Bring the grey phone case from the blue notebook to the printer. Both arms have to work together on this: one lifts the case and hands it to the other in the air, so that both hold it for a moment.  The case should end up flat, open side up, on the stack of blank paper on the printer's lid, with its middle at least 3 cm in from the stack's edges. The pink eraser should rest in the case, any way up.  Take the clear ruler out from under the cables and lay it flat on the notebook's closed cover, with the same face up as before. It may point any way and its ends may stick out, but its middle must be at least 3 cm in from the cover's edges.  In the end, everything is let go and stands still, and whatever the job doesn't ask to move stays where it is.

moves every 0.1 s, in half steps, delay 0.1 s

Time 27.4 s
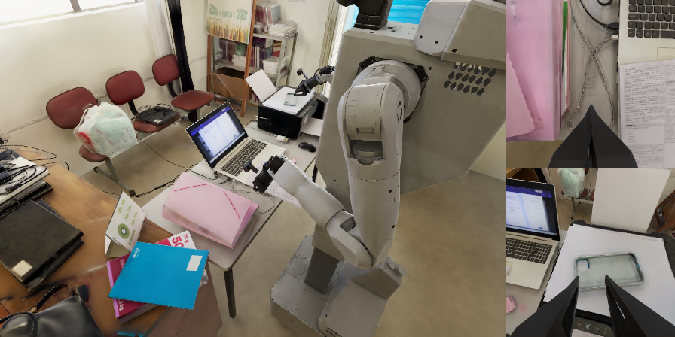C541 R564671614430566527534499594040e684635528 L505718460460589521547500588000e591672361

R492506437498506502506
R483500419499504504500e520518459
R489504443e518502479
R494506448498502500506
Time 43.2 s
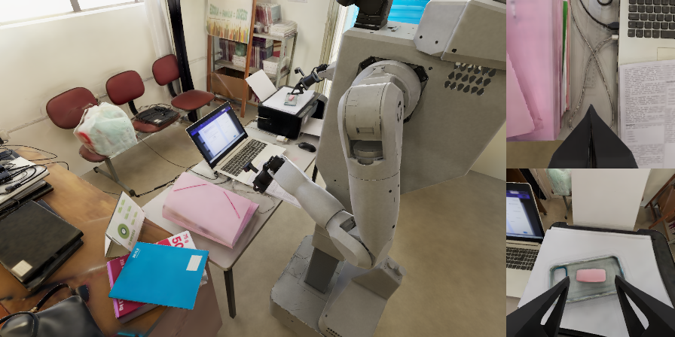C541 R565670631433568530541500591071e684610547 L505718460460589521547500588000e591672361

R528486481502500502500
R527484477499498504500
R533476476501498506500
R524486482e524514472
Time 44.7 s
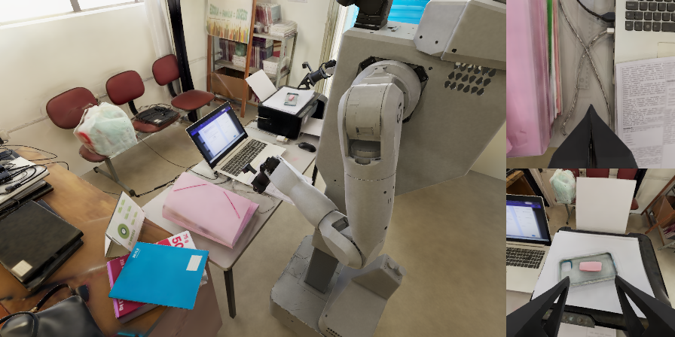C541 R572664628430564532541500591071e692610542 L501723464466592522551498586000e581674362

L441524519496508499500
L456528518496506497500
L465520513496504497500
L476520509
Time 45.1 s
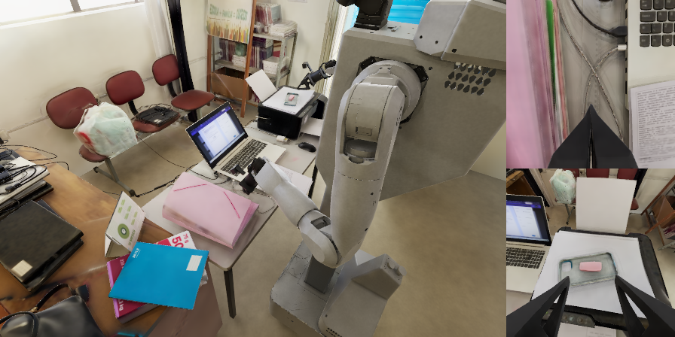C541 R572664628430564532541500591071e692610542 L491728466468593520553500585000e567675364

L486520509
L487518505
L489514504500502500500
L493510507e473498495
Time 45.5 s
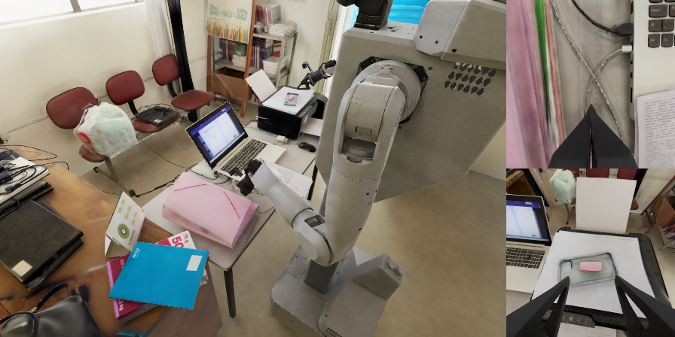C541 R572664628430564532541500591071e692610542 L490732467470593520555499584000e563675364

L489510502e473498493
L488512500
L492512498
L496506499
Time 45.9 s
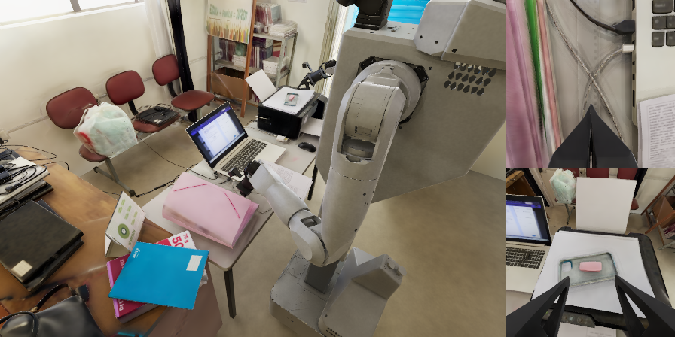C541 R572664628430564532541500591071e692610542 L489734468470593521555499584000e560675364

L498506500
L498504498
L498504498
L498504498
L498504498
L500504498
L500504498
hold
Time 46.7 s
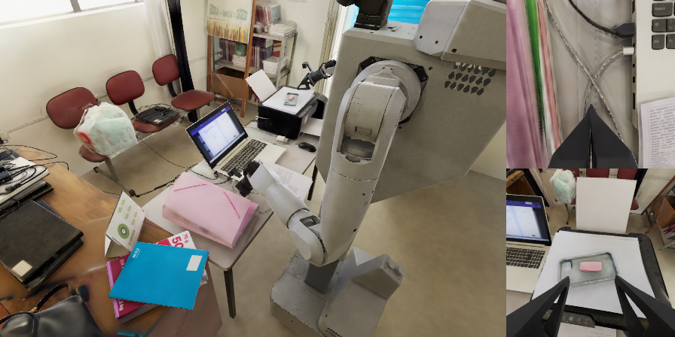C541 R572664628430564532541500591071e692610542 L489734468469593521555499584000e560675363

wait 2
L507502495
L512502490
L525502485
L538502483
L544502484
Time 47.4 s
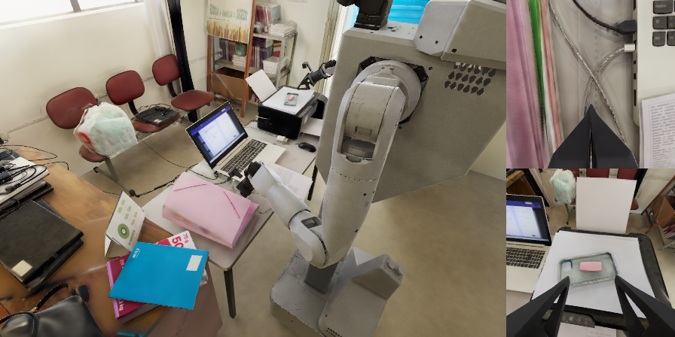C541 R572664628430564532541500591071e692610542 L491734466468592521555500584000e562675361

L545502487
L545502487
L544502486
L544502486
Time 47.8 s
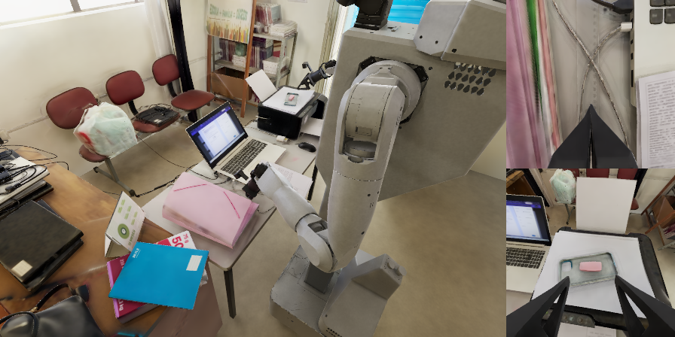C541 R572664628430564532541500591071e692610542 L498734464468592521555500584000e566674358

L544502484
L544502484
L544502486
L544502486
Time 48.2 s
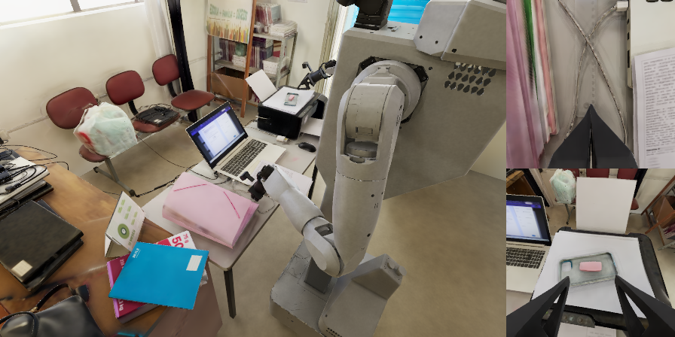C541 R572664628430564532541500591071e692610542 L505734461468592521555500584000e571673354

L546502485
L531502490
L518488493498500498514
L509474498498500500507e527500507
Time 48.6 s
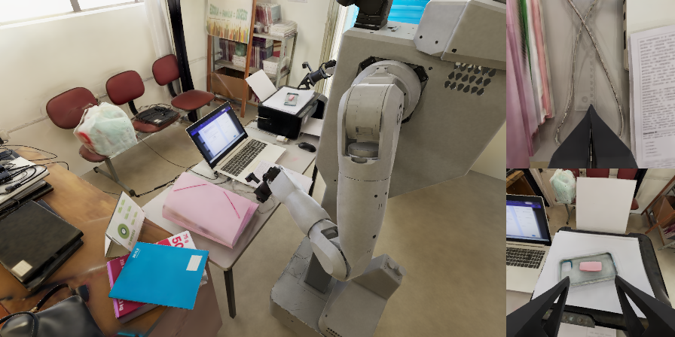C541 R572664628430564532541500591071e692610542 L510734459469593520555501584002e575673351

L507472495500500500522
L505474497504500499517
L504480491502500498532
L499484484500500500523
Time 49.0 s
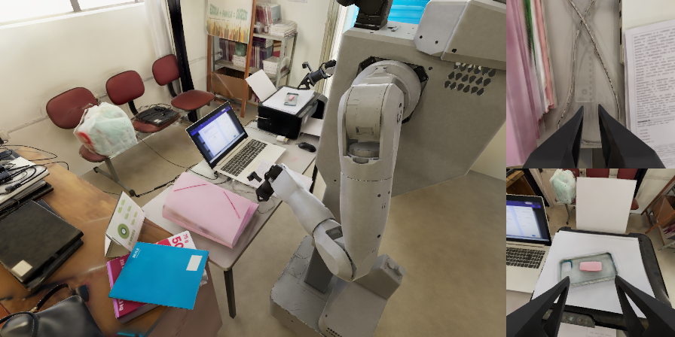C541 R572664628430564532541500591071e692610542 L512731457470593520555500583034e578672351

L500488492502500500512
L500492500e512500502
L498492502e511500506
L500492502
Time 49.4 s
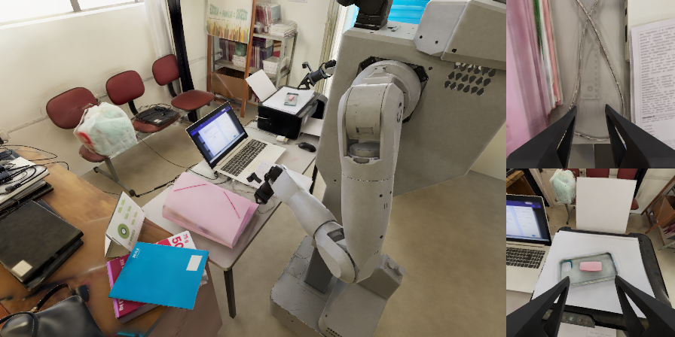C541 R572664628430564532541500591071e692610542 L511730455469593519555501584045e578672349

L503492507
L501492504
L500494502
L502496502
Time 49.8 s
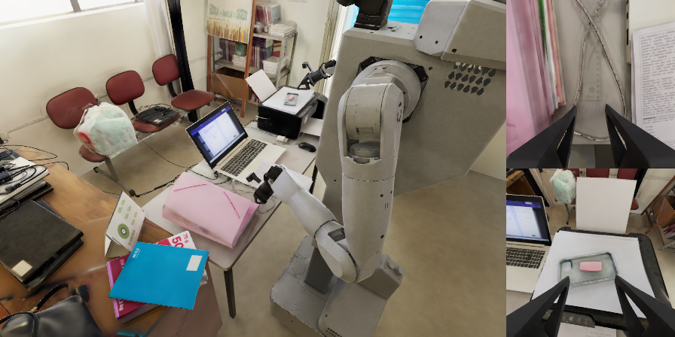C541 R572664628430564532541500591071e692610542 L511729455469593520555500584045e579672350

hold
hold
hold
hold
L486500509500500500480
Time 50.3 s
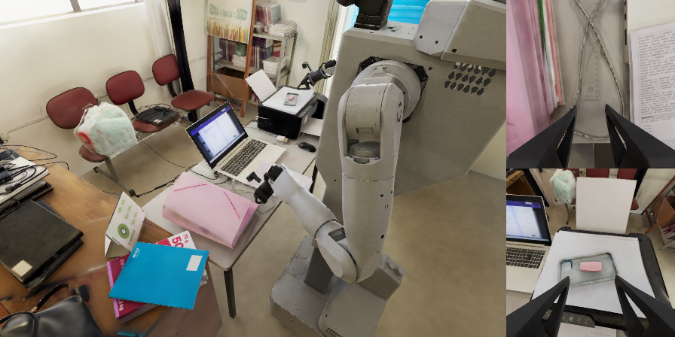C541 R572664628430564532541500591071e692610542 L511729456469593520555500584045e579672350

L474502517500500500480
L466504526500500500472
L462504525500500502483
L472502519500500502494
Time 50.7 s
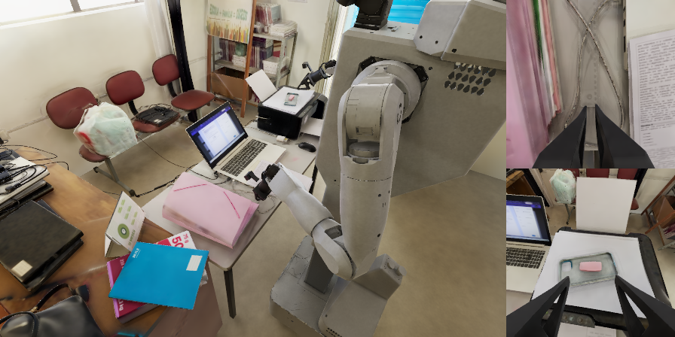C541 R572664628430564532541500591071e692610542 L507730459469593520555501583002e576673353

L482510511500500500496
L488516508
L489518504
L489514504
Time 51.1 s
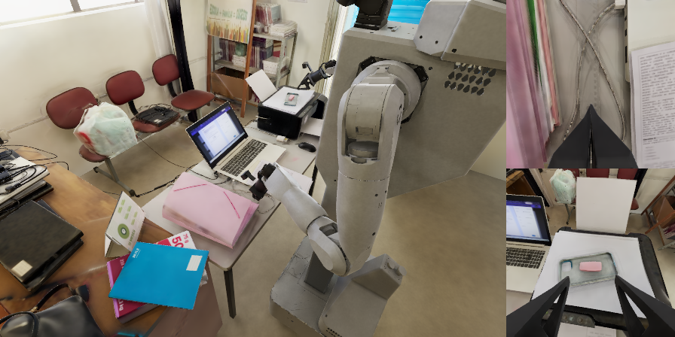C541 R572664628430564532541500591071e692610542 L505733460470593520555500583000e574674356

L489510506
L489510504
L491514502
L496514501
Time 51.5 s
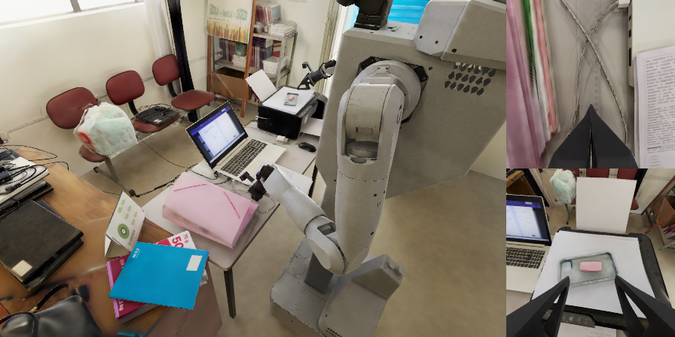C541 R572664628430564532541500591071e692610542 L503734462469593521555500584000e572674357

L498512498
L499510496
L501510494
L501510494
L501510494
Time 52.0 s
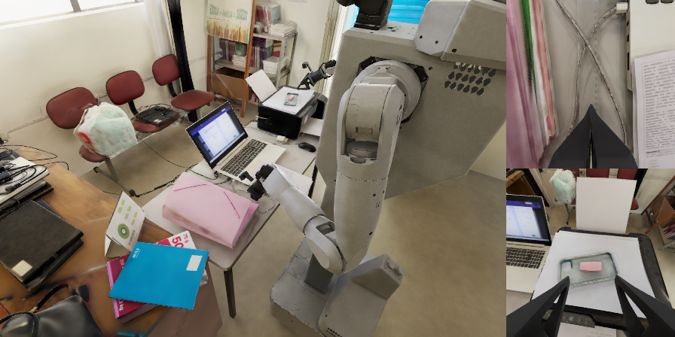C541 R572664628430564532541500591071e692610542 L502734462469593521555500584000e572674357

L501508496
L501508496
L501508496
L501508496
L501508496
L501508494
L501508494
L501508496
L501508496
L506508491
L513508486
L526508483
L537508479
L545510480
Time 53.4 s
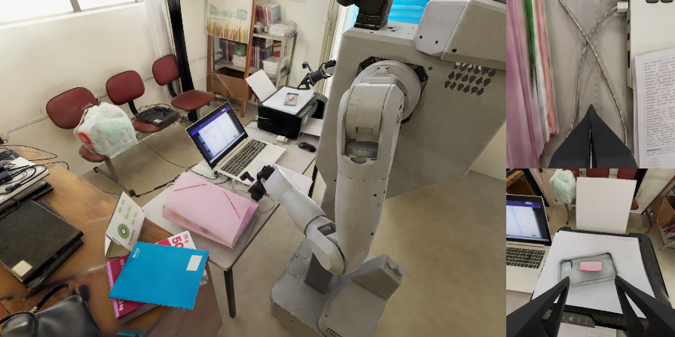C541 R572664628430564532541500591071e692610542 L504734461468592521554500584000e574674355

L547510481
L546510483
L547510481
L533496486498500498514e536494493
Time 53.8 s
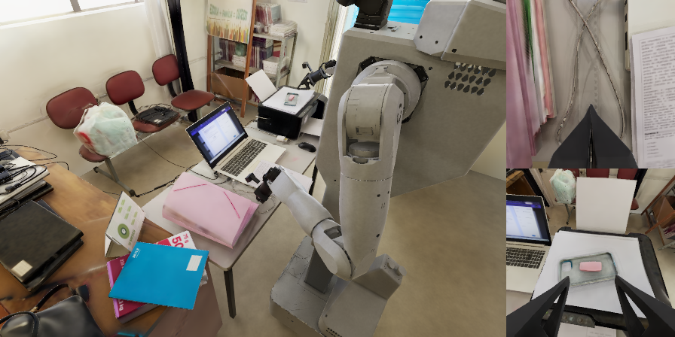C541 R572664628430564532541500591071e692610542 L510734458467592521554500584000e578672352

L520482492498500498507e534496503
L507482497499502496522
L491480504502500498517
L479478504502498502532
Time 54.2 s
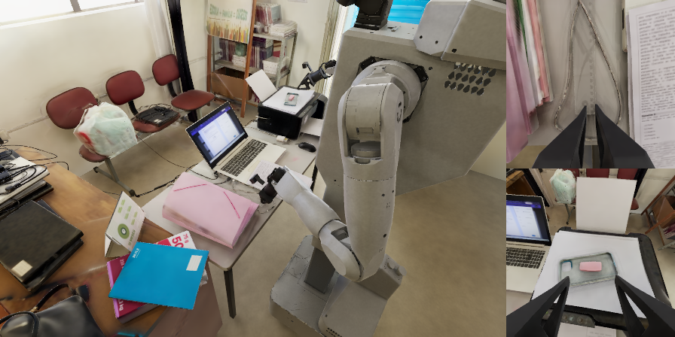C541 R572664628430564532541500591071e692610542 L515733457471593520556500583023e582672351

L475478503502500502523
L485484505502500500512
L491488506e504502509
L495492505
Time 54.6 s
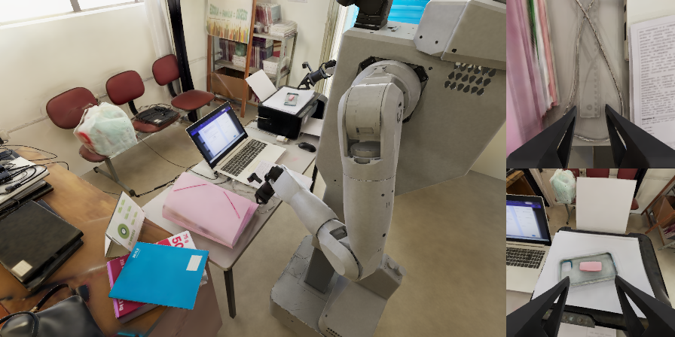C541 R572664628430564532541500591071e692610542 L512731456470593519555501583045e581672352

L497492505
L499492506
L499494504
L499494504
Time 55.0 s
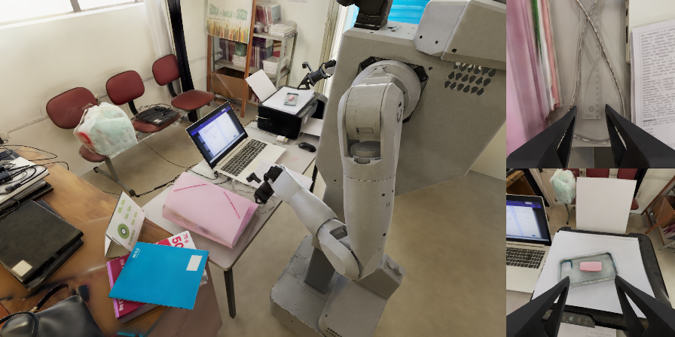C541 R572664628430564532541500591071e692610542 L511731456469593520555500584045e581672352

L500496502
hold
hold
hold
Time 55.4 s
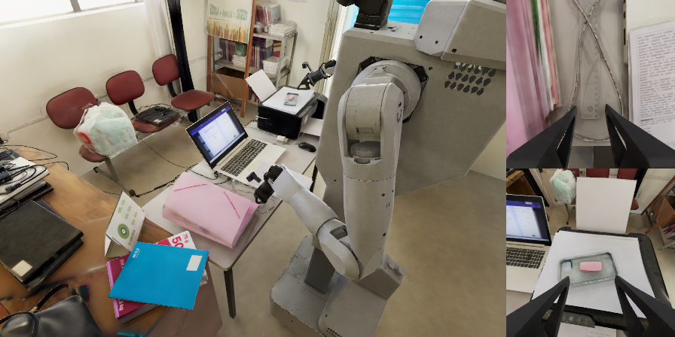C541 R572664628430564532541500591071e692610542 L511730457469593520555500584045e582672352

hold
L503508496
L505514493
L506516491
L504518489
L504516491
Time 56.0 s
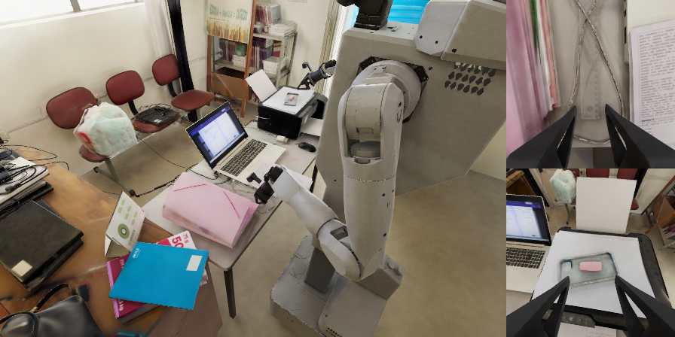C541 R572664628430564532541500591071e692610542 L511732456469593521555499584045e582672352

L503516495
L501516496
L501514496
L498508498
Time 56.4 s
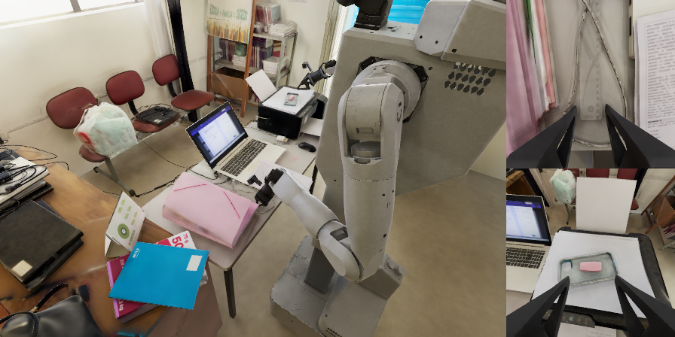C541 R572664628430564532541500591071e692610542 L512734456470593520555499584045e581672351

L498504498
L498504498
L498504498
L498504498
L499504496
L498504498
L498504498
L500504498
L500504498
L500504498
L498504498
L498504498
L498504498500500500460
L500504498500500500460
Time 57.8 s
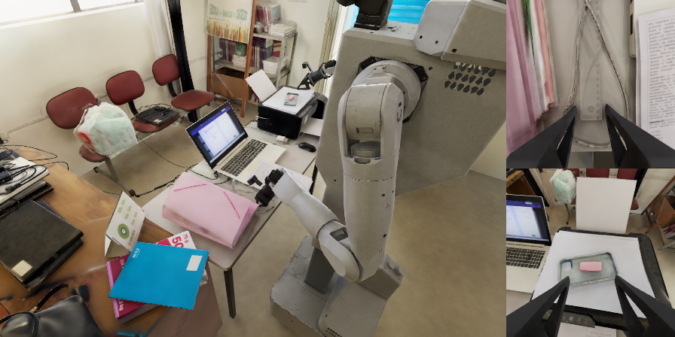C541 R572664628430564532541500591071e692610542 L511734455468593520555501584033e581672350

L504504501500500498468
L504504501500500498468
L502502500500500500468
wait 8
L511490494498500498490
L518480489499500496490
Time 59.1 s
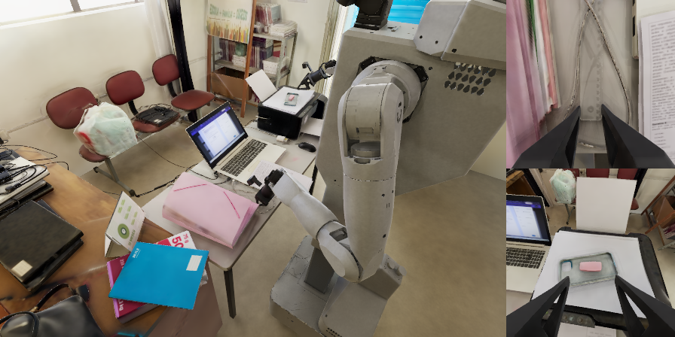C541 R572664628430564532541500591071e692610542 L512734455469593520555500584033e582671349

L538482475504500493490
L550486465508500491490
L551494449507504493490
L545496436507510495490
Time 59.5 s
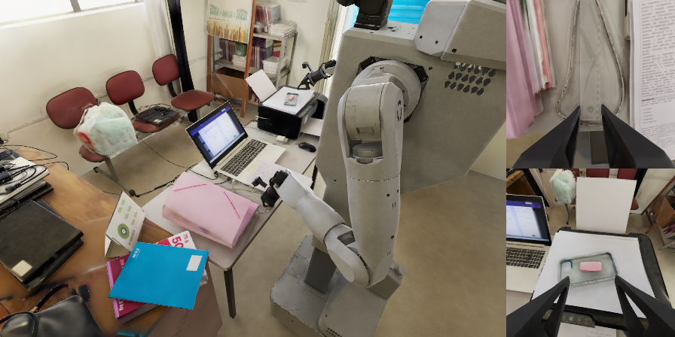C541 R572664628430564532541500591071e692610542 L522733450476594525556492583033e585668342

L527496448504510499490
L527496448500510502490
L535494448500510502490
L535494448500508502490
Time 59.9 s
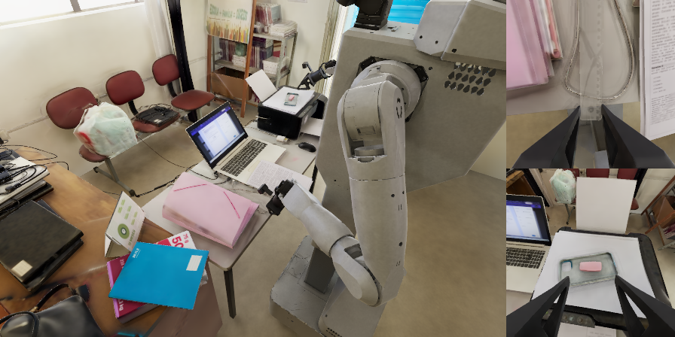C541 R572664628430564532541500591071e692610542 L527732440479593529560489579033e584662328

L540498443500510502490e475458422
L540494443500510502490e469454420
L540494441498510502490
L541494437497508504490
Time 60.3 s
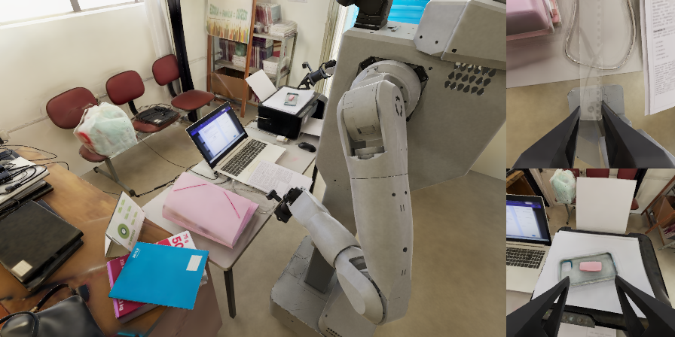C541 R572664628430564532541500591071e692610542 L536733429481593530565489575033e582654315

L544494442500508502490
L546494442500506500490
L542482441497506504490
L542470443499506504490e480440439
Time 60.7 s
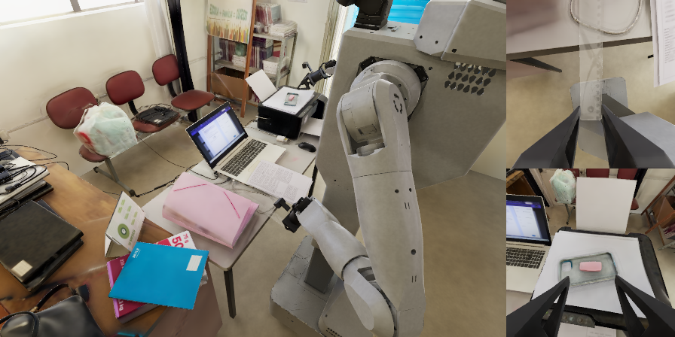C541 R572664628430564532541500591071e692610542 L544732418482593531568490573033e580645303

L538468453e473444444
L516434471499502506490
L498396489500500508490
L494368509507498507490
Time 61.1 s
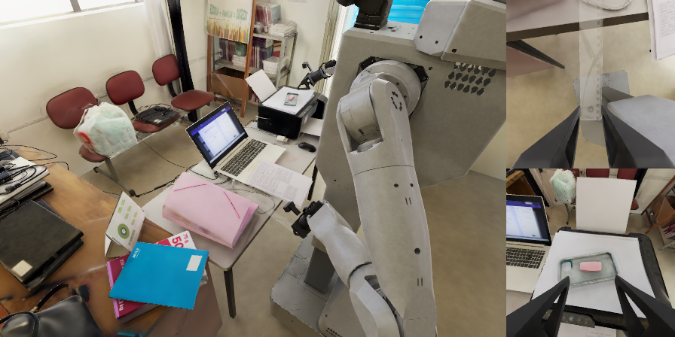C541 R572664628430564532541500591071e692610542 L549721411479593531569492572033e578635294

L498372502505498507490
L479386482500496508490
L465394471501494506490
L449428461499492506490e461446462
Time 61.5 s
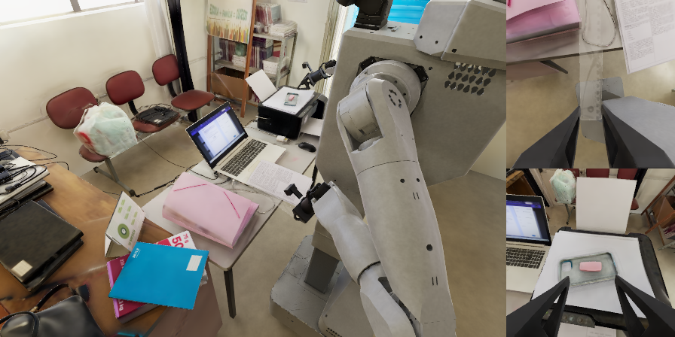C541 R572664628430564532541500591071e692610542 L544698409474591532566492575033e578627288

L449460457499494504490e450448464
L444476454497496504490
L464482468
L473488474500496500490
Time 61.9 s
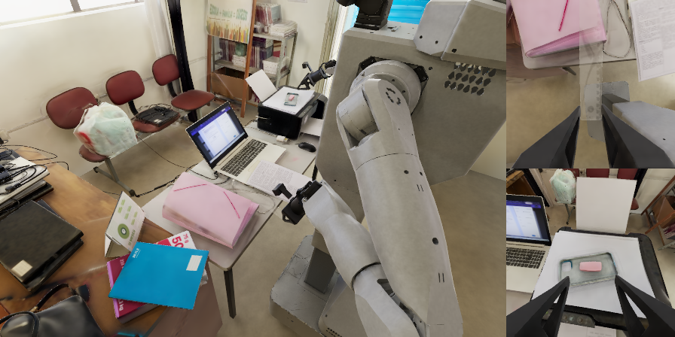C541 R572664628430564532541500591071e692610542 L532693400470591528563497577033e569617282

L462494468500494500490
L440494453497494505490e257378482
L448494465497498505490e260386495
L434494454495494503490e191338528
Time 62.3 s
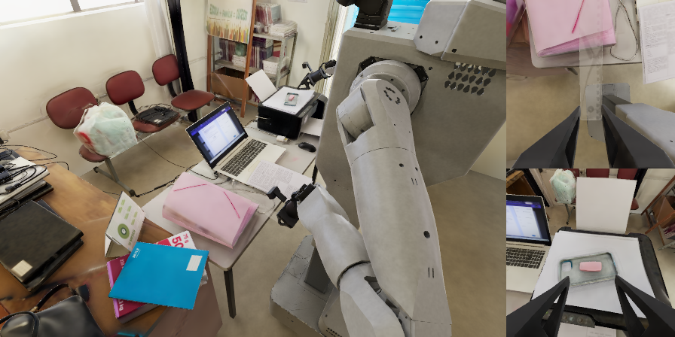C541 R572664628430564532541500591071e692610542 L529693397471591530560493580033e556609279

L416494440495492505490e125286580
L398494427495490505490e091246630
L398492427493490505490e132260628
L379492411491488506490e142238649
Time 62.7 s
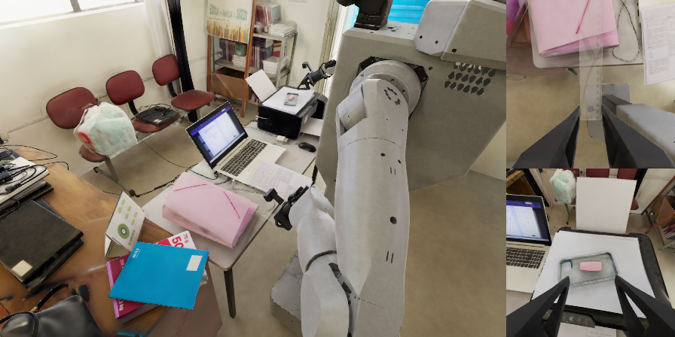C541 R572664628430564532541500591071e692610542 L526693395471591530559492580033e537600280

L385492414491488506490e189262636
L367490402490484508490e210252644
L370488407490486510490e256276629
L374484414489486512490e300300611
